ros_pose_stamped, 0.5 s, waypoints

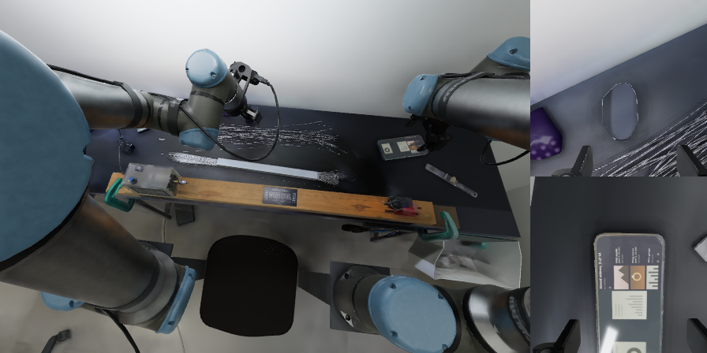R 479 -481 65, 0 0 -100, -97 -26 0, 87. L 507 68 65, 37 -17 -91, -43 -90 -1, 71. Camera 49 -38 671, 38 3 -93, 10 -99 1
right_pose: {position: {x: 0.4794, y: -0.4807, z: 0.0647}, orientation: {x: -0.793, y: 0.609, z: -0.001, w: 0.002}}
right_gripper: {position: 0.0873}
left_pose: {position: {x: 0.5068, y: 0.0675, z: 0.0654}, orientation: {x: 0.954, y: -0.217, z: 0.203, w: 0.044}}
left_gripper: {position: 0.0710}

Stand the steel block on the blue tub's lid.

right_pose: {position: {x: 0.4794, y: -0.4806, z: 0.0647}, orientation: {x: -0.793, y: 0.609, z: -0.001, w: 0.002}}
right_gripper: {position: 0.0876}
left_pose: {position: {x: 0.5320, y: 0.0672, z: 0.0588}, orientation: {x: 0.951, y: -0.227, z: 0.203, w: 0.050}}
left_gripper: {position: 0.0568}
